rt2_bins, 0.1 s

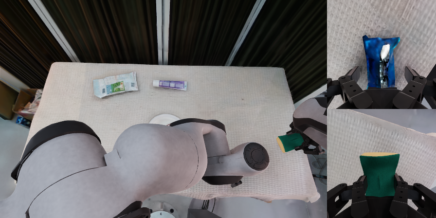R 385 -500 110, -3 8 -100, -95 -32 0, 44. L 280 -253 15, 0 0 -100, -90 -44 1, 82. Camera 197 -30 846, 37 3 -93, 5 -100 -1

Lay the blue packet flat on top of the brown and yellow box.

0 128 128 128 128 128 128 244 128 128 129 128 128 128 135
